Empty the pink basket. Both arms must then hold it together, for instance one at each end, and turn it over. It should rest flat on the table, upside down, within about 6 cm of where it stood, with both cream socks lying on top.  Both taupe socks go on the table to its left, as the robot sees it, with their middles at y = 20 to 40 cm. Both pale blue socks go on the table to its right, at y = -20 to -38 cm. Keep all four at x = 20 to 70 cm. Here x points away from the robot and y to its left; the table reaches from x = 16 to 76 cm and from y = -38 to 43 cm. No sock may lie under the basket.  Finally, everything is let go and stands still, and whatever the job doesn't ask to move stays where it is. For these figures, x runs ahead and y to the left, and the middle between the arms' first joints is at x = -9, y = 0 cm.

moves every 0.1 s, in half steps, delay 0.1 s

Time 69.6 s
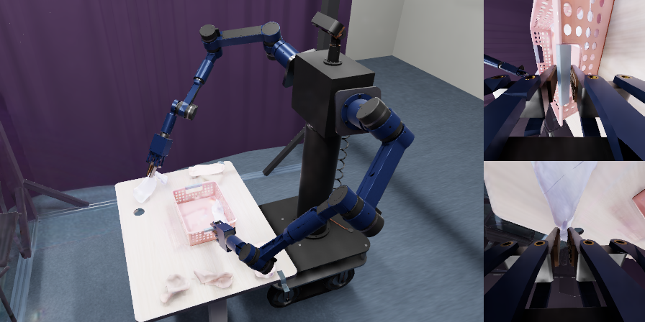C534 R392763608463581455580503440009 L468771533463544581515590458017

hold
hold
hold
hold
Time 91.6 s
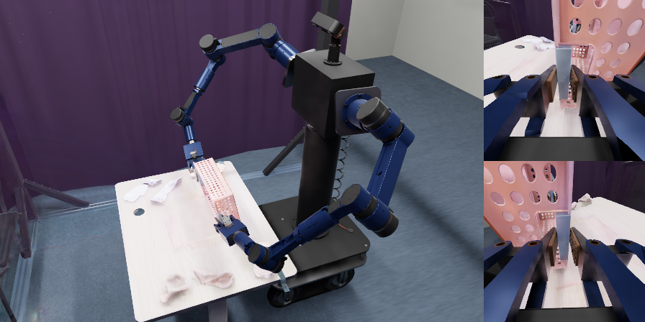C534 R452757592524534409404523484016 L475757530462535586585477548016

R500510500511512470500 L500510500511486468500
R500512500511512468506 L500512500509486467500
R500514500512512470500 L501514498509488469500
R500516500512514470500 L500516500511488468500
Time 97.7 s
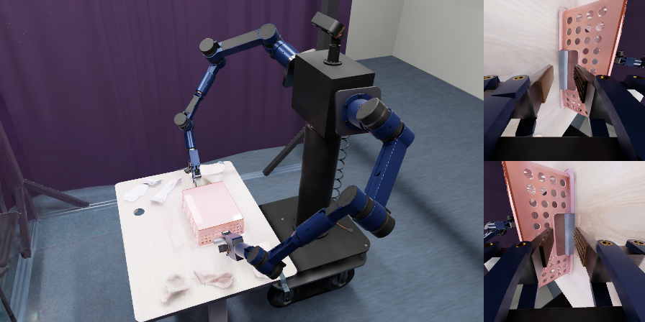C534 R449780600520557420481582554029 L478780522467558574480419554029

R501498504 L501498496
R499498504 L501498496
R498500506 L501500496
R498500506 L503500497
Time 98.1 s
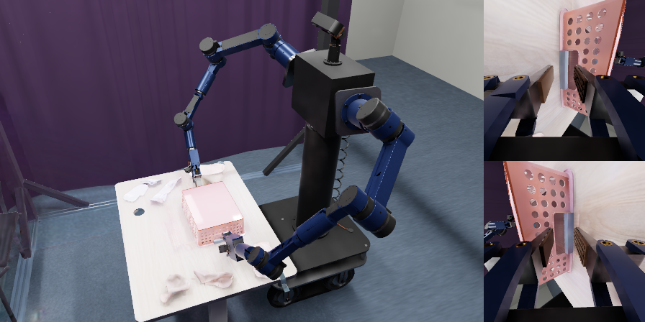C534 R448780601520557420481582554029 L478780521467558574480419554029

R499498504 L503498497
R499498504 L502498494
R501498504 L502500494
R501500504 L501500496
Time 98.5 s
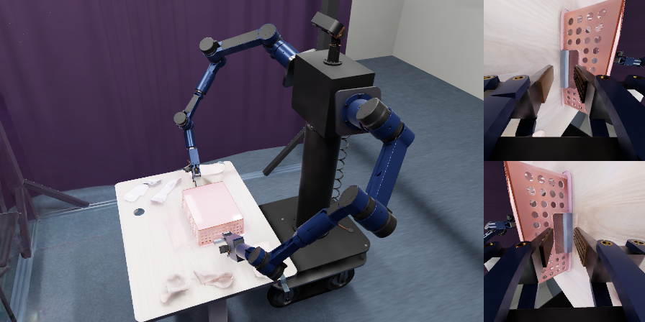C534 R448779602520557420481582554029 L479780521467558574480419554029

hold
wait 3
L503496503499504504500
L514490509494514511500
L529480514488528517500
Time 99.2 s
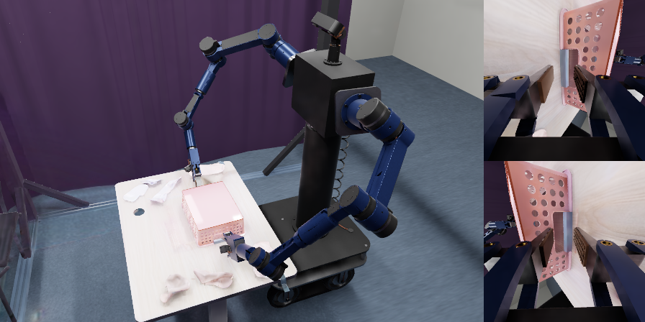C534 R448779603520557420481582554029 L480779521467558575483419556029

L540472518483542526500
L554466517477554534500
L567464515475564540500
L572462506474572544500
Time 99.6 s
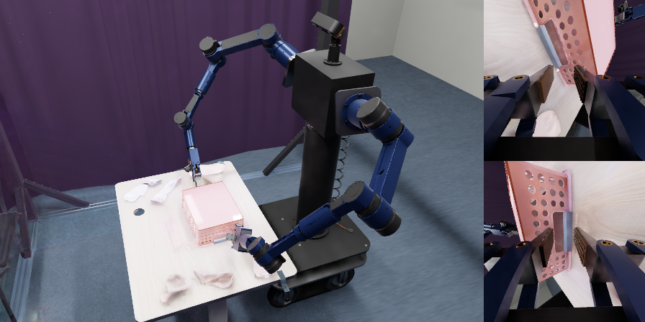C534 R448779603520557420481582554029 L491773525481563575523429566029

L577464497473576546500
L579468487475580548500
L578472476475582548500
L576474465473582548500
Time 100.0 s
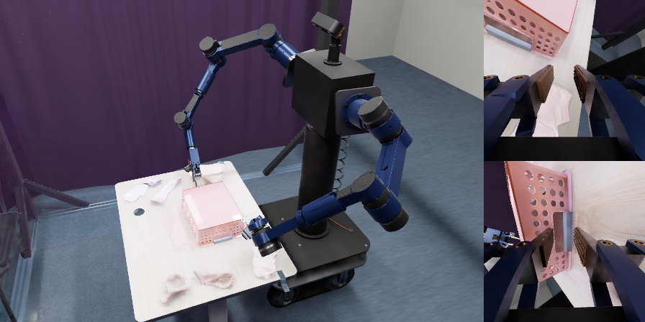C534 R448779603520557420481582554029 L509766524501575566581460544029

L566476455474580544500
L555480451476576538500
L544484452477570534500
L533486454482560528500
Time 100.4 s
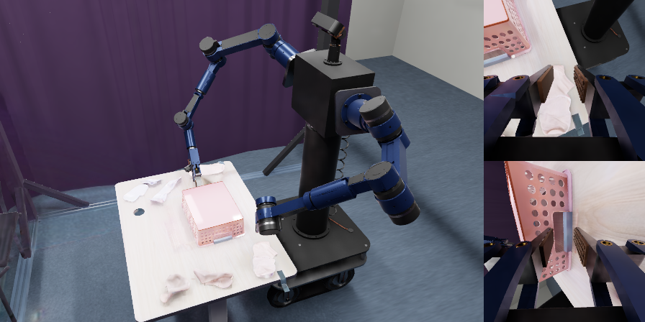C534 R448779603520557420481582554029 L523762514510588547599494490029

L525488460484548522500
L515490469488536517500
L507494481493520508500
L503498492497506503500
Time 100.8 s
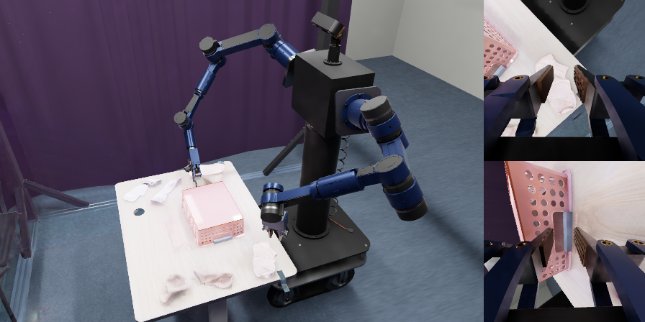C534 R449779603520557420481582554029 L528760507510593534590506458029

hold
hold
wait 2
L497530503500498500500
L494598513500494500500
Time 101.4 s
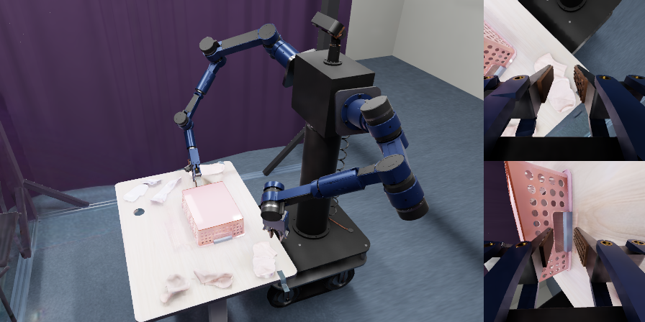C534 R449779603520557420481582554029 L528761506509594533590507456029

L502646524501494498500
L515622529501496496500
L513552517
L504510506
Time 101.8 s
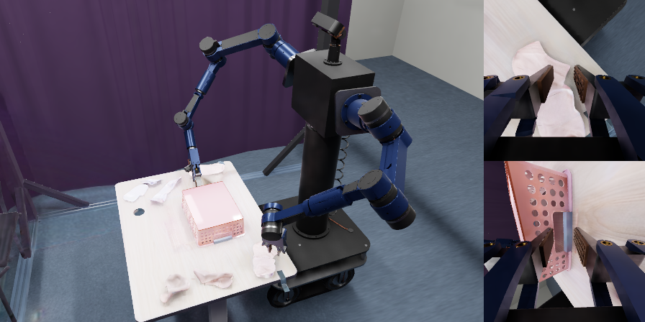C534 R449779603520557420481582554029 L529783511509594534591506459029

hold
hold
hold
hold
L500500500500500500470
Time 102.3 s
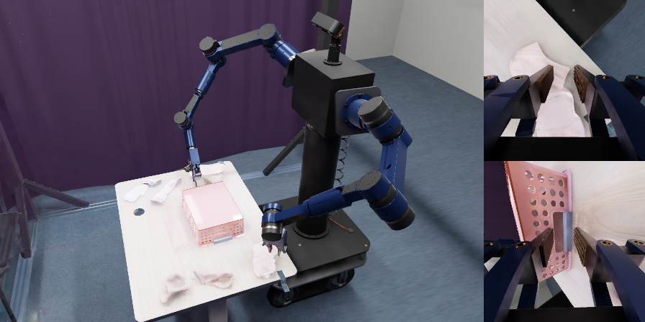C534 R448779603520557420481582554029 L529784511509594534591506459029

L500500500500500500470
L500500500500500500483
L500500500500500500492
L501500498500500500492
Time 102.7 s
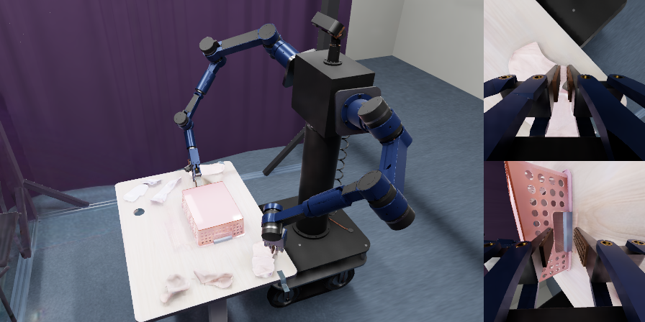C534 R449779603520557420481582554029 L529784511509594534591506459009

L500500500500500500492
hold
hold
hold
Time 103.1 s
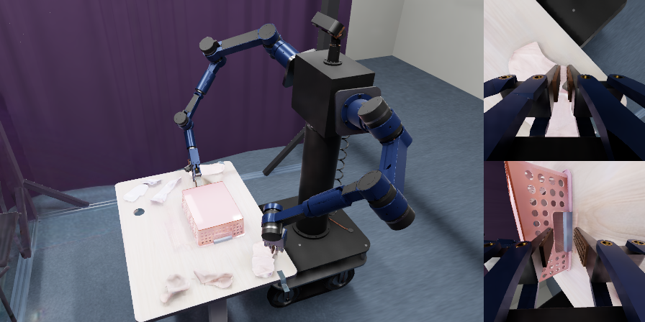C534 R449779603520557420481582554029 L529784511509594534591506459009

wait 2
L494476498501506503492
L482414492504520508492
L473346486504534512492
L480308491507542517492
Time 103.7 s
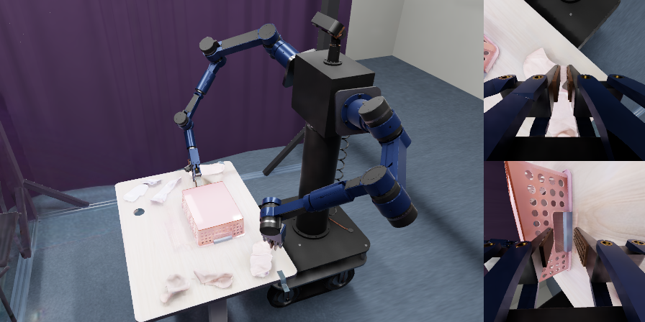C534 R449779603520557420481582554029 L527771510510593534586510449009

L497302501508546520492
L513334505507540515492
L513396506505526510492
L502460501502508505492
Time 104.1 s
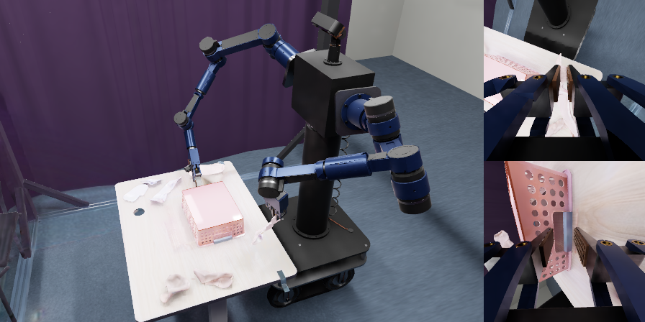C534 R449779603520557420481582554029 L528735510511593536564521427009

L500492500
hold
hold
hold
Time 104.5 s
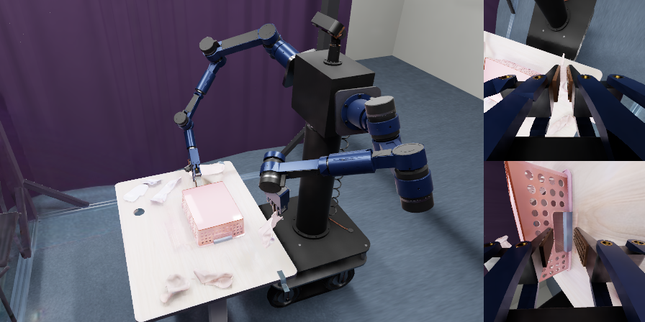C534 R449779603520557420481582554029 L528732510511592537563523425009

hold
hold
hold
L494502500
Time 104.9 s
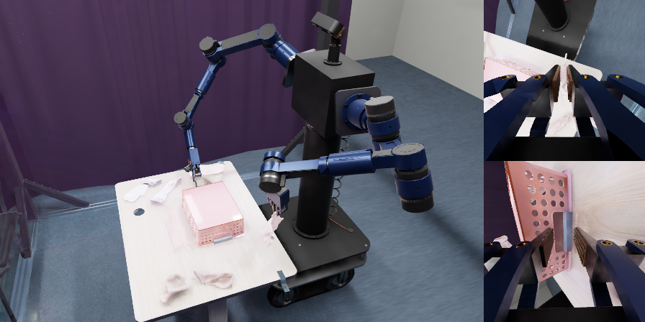C534 R449779603520557420481582554029 L528732510511592537563523425009

L477502507501504503492
L455504518501510504492
L437506529502514505492
L422508543504516506492
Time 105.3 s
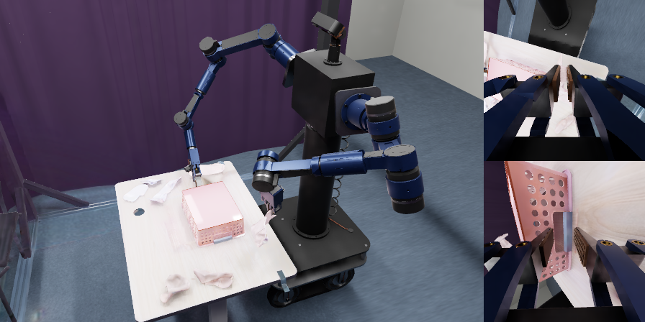C534 R449779603520557420481582554029 L522732513510592537558525423009

L411508556504518506492
L405508571504520508492
L407508586504522508492
L413506599504524508492
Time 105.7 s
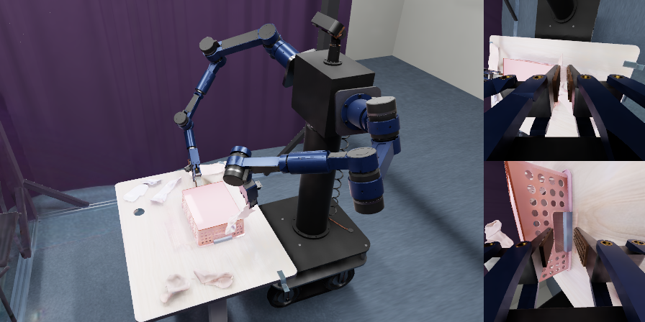C534 R449779603520557420481582554029 L502734525510592538546530416009

L420504608504522508492
L430502609504520508492
L446502606502520505492
L457502599502518505492
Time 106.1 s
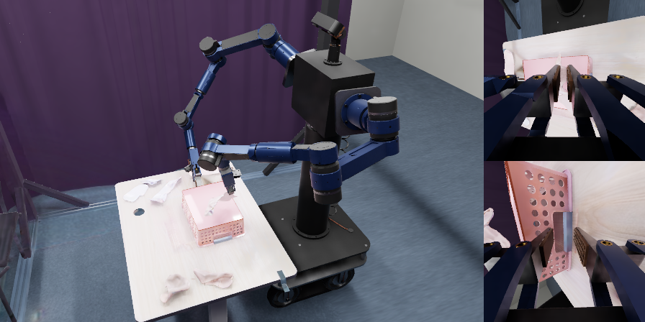C534 R449779603520557420481582554029 L485735547511591539530534411009

L470502587502514505492
L483502566501512503492
L491500539501508503492
L499500516
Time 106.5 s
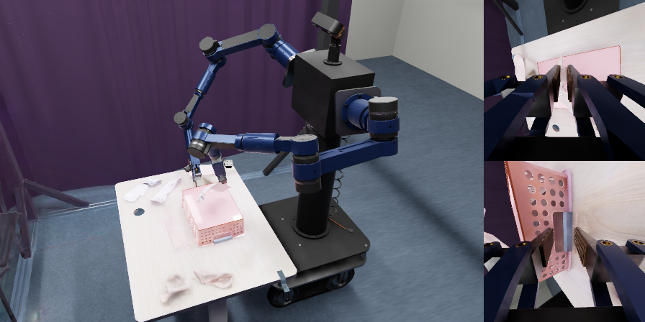C534 R449779603520557420481582554029 L479735563513591539520536409009

hold
hold
hold
hold
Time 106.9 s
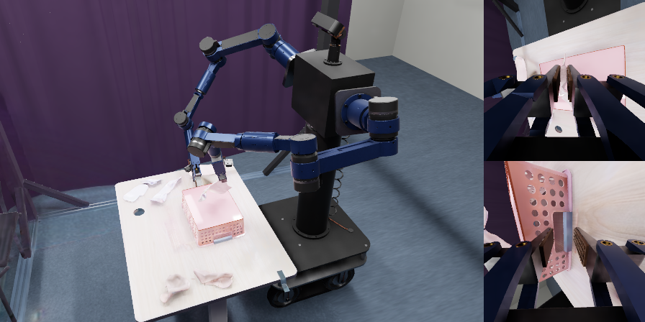C534 R449779603520557420481582554029 L479735564513591539519536409009

hold
hold
hold
hold
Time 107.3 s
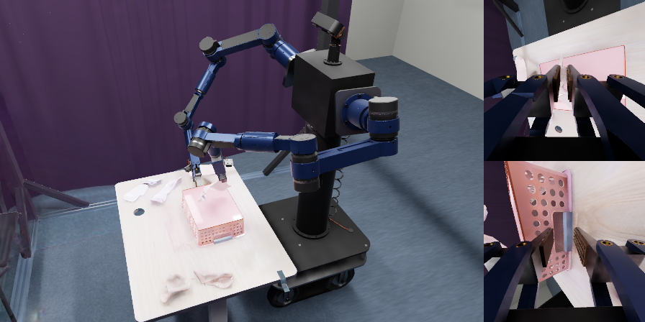C534 R449779603520557420481582554029 L479735564513591539519536409009

L499532478
L502600429
L515650391
L524628407
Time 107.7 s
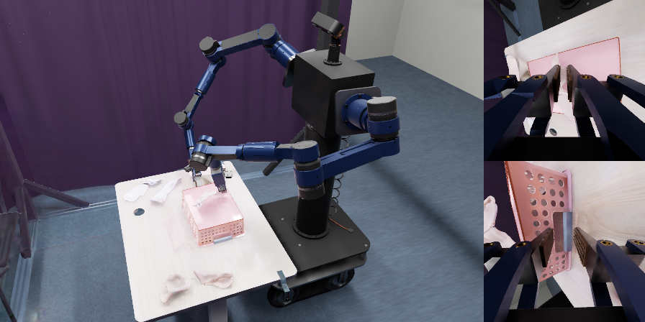C534 R449779603520557420481582554029 L479748555512591540517537409009

L517558457
L505512491
hold
hold
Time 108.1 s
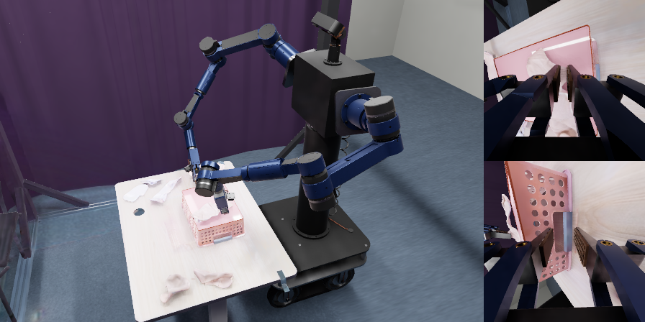C534 R449779603520557420481582554029 L481760544512591539519536409009

hold
L500498500500498500523
L500496500500500500523
L500490500500500500518
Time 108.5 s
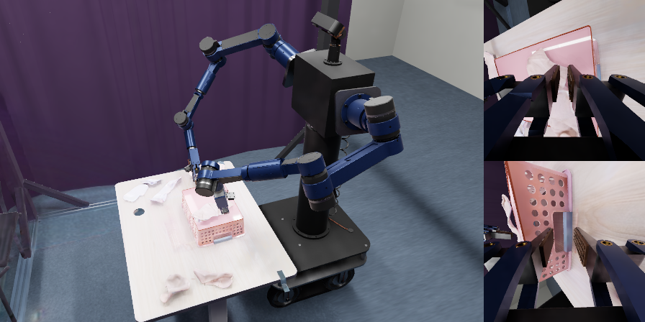C534 R449779603520557420481582554029 L481760545512591539519536409018

L500486500
L500480500
L500474500
L498484499
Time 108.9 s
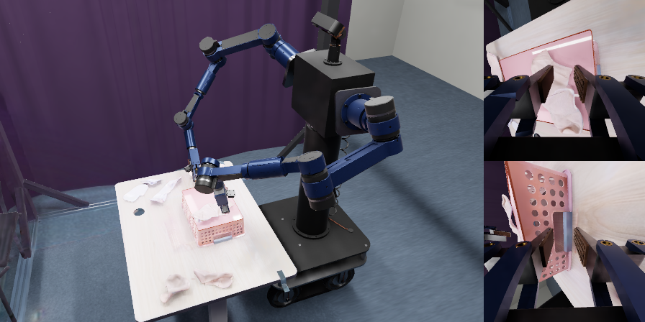C534 R449779603520557420481582554029 L481757545512591539519537409029

L498496499
hold
hold
L505494487
L518482453
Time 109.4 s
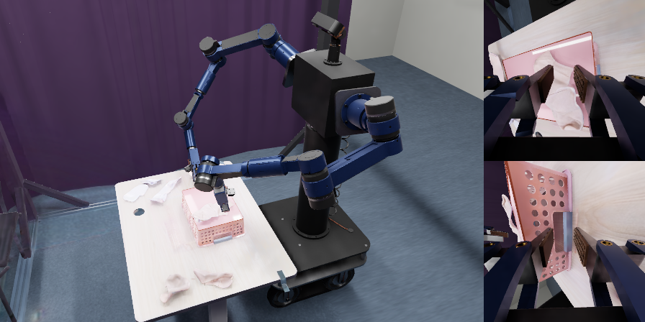C534 R449779603520557420481582554029 L481755545512591539519537409029

L535470417
L551460397
L559458398
L554464417
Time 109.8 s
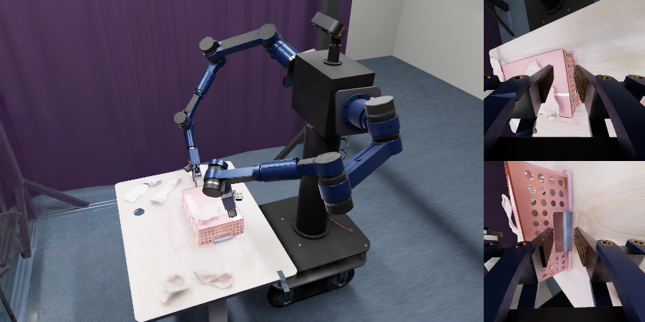C534 R449779603520557420481582554029 L490748528512591539519537409029

L535476447
L515490480
L502498494
hold
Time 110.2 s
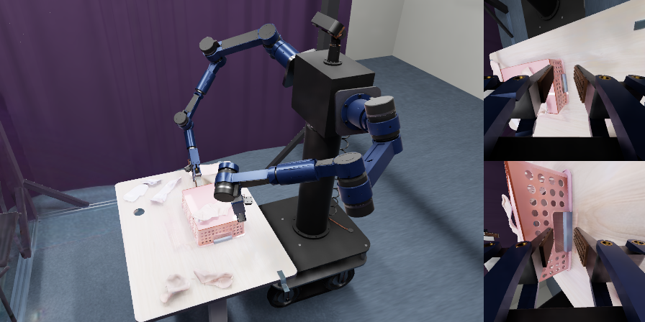C534 R449779603520557420481582554029 L496744518512591539520536409029

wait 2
R501498503501496503500
R510498508501490509500
R521496514499480516500
R531494521500468523500
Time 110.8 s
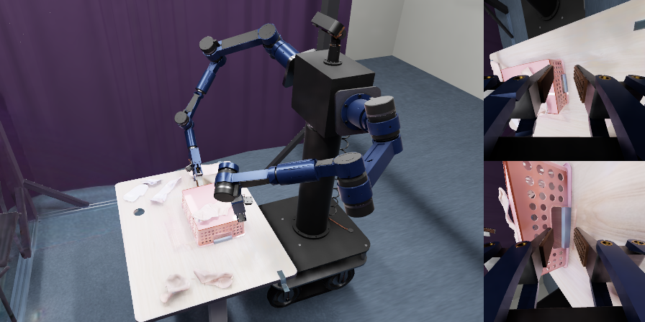C534 R451780604522558422474581553029 L496744518512591539520536409029

R534492529500460530500
R537490538499452534500
R539492547499444538500
R538492556498438544500
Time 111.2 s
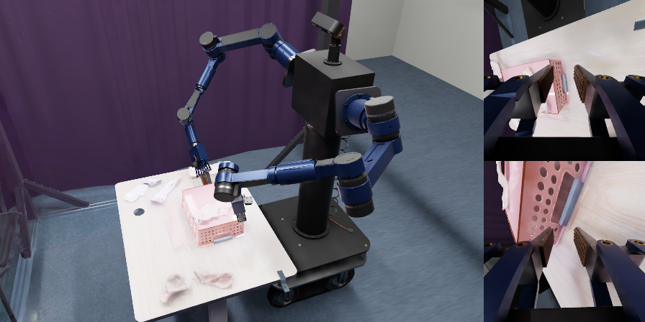C534 R459778612532565431440570538029 L496744518512591539520536409029

R533490564497432545500
R526492572498428548500
R516490575496426549500
R507488579496422547500
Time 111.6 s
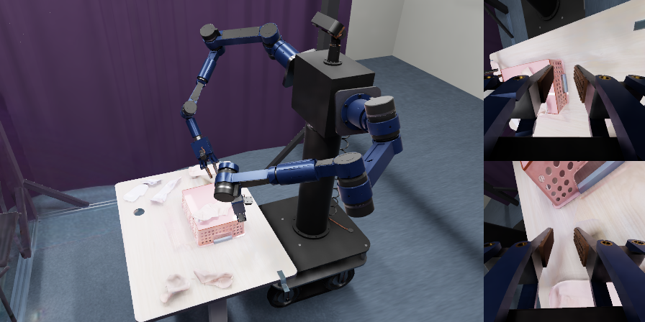C534 R466777627539577450409542493029 L496744518512591539520536409029

R496486579498422548500
R484482575499422546500
R475480572499422544500
R467478565500424542500
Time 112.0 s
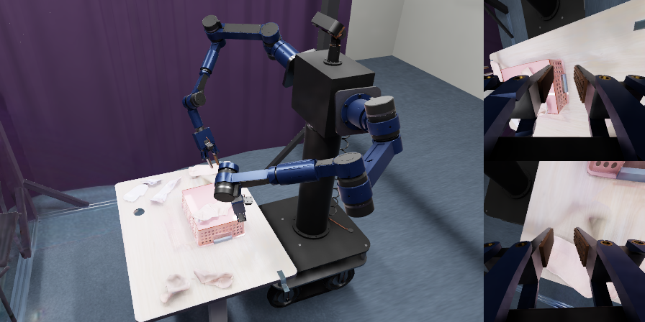C534 R465774644533590472422509438029 L496744518512591539520536409029

R463474559501430539500
R457470551502434537500
R458468541505440534500
R461468533505446529500
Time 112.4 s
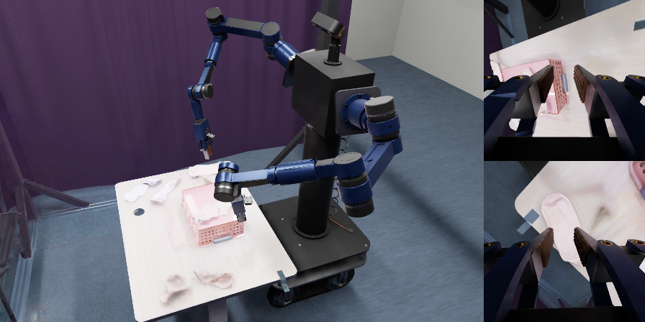C534 R456768656516598488466494406029 L496744518512591539520536409029

R464472524505454523500
R471476517504466518500
R479480512504476514500
R487488506503486510500
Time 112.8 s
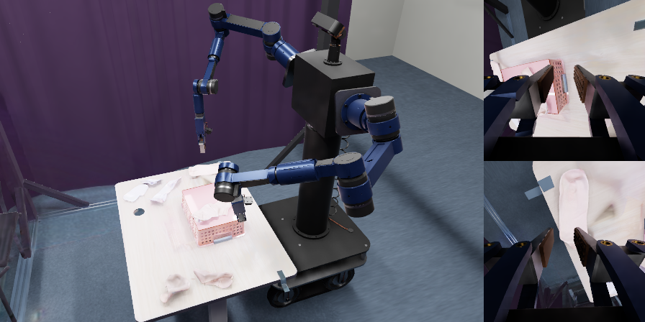C534 R450763661502600494498494400029 L496744518512591539520536409029

R496496501
hold
hold
hold
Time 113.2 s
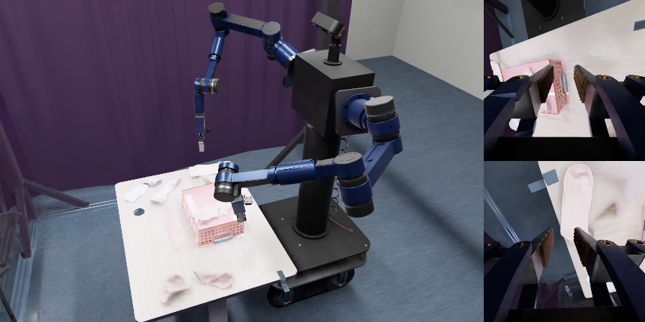C534 R448762662500600495503495400029 L496744518512591539520536409029

hold
R497530497500504500500
R496598492500508500500
R511648493501510498500
R523626495501508496500
R520556498
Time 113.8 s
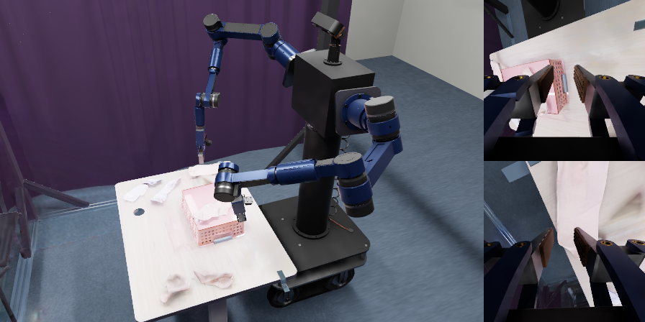C534 R449782660499600495498495400029 L496744518512591539520536409029

R506510500
hold
hold
hold
R500500500500500500471
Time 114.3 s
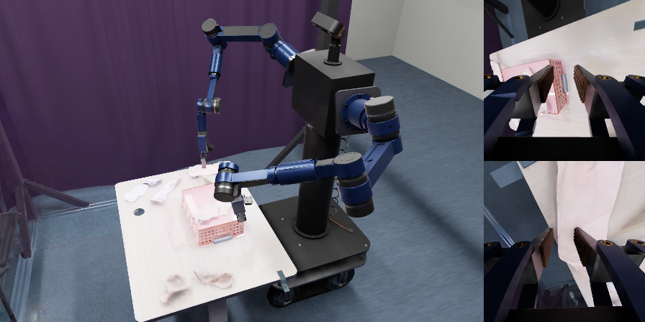C534 R450786660500600496497496400029 L496744518512591539520536409029

R500500500500500500471
R500500500500500500482
R500502500500500500492
R500500500500500500492
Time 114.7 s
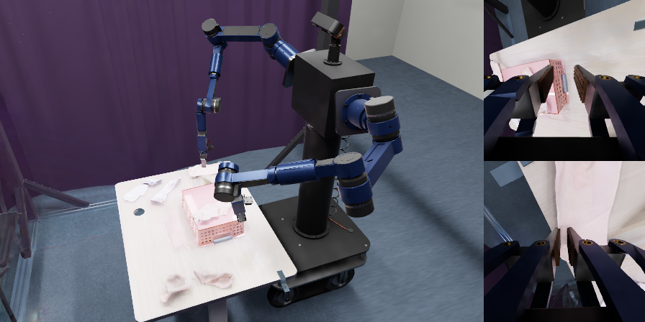C534 R450786660500600496497496400008 L496744518512591539520536409029

R500500500500500500492
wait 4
R494476500497498501492
R482416502496490501492
R478354503492482499492
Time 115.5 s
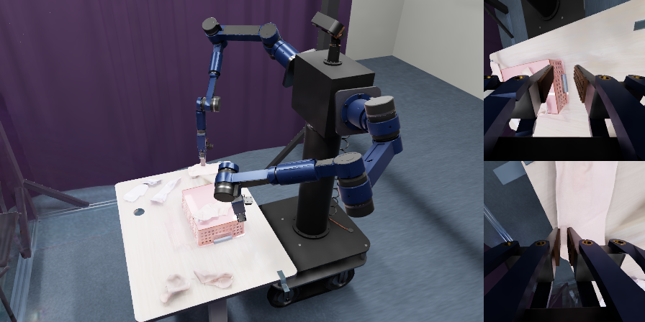C534 R449782661500600495499495400008 L496744518512591539520536409029

R490328499488480498492
R508346496488480498492
R510396495489486500492
R503458499496496501492
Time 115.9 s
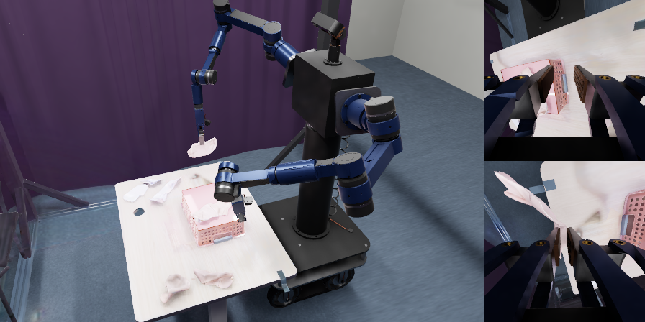C534 R449750660503599487514487402008 L496744518512591539520536409029

R497492501
hold
hold
hold
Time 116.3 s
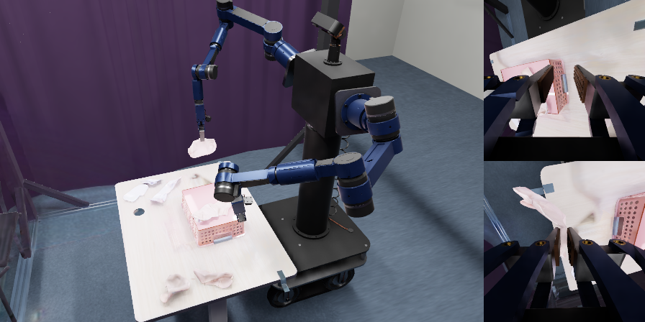C534 R450747660504599486515485402008 L496744518512591539520536409029

hold
hold
hold
hold
